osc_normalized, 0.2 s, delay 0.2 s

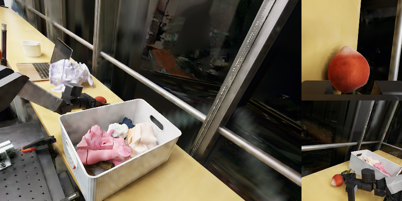R 613 289 51, 86 37 -35, 33 11 94, 19. Camera 281 -387 560, 62 62 -49, 77 -60 22

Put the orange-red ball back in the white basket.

[-0.019, -0.010, 0.067, 0.000, 0.000, 0.000, 0.72]
